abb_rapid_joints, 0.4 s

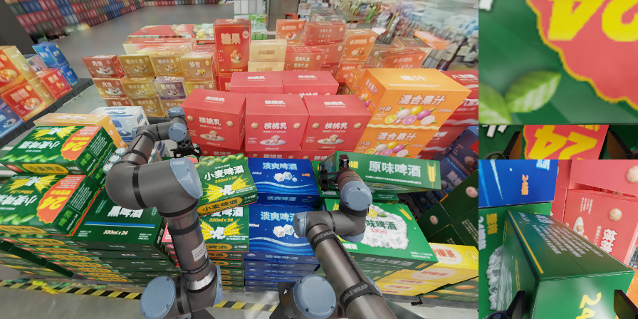R joints -88 -63 -143 -7 68 -95, 433 -466 1235, 79 -34 -50, 56 10 82, 88. L joints -77 -114 -80 -84 90 -181, 629 262 1094, -14 -4 -99, -25 97 -1, 87. Camera -120 -32 1865, 71 2 -71, -1 -100 -3
T_ROB_R: MoveAbsJ [-87.6,-63.4,-143.0,-6.8,67.7,-95.2], vmax, fine, tool0;
T_ROB_R: g_MoveTo 87.5;
T_ROB_L: MoveAbsJ [-76.7,-114.1,-79.8,-84.1,89.6,-181.2], vmax, fine, tool0;
T_ROB_L: g_MoveTo 87.0;

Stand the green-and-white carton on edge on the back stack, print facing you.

T_ROB_R: MoveAbsJ [-93.6,-65.0,-143.2,-3.2,82.7,-119.1], vmax, fine, tool0;
T_ROB_R: g_MoveTo 87.4;
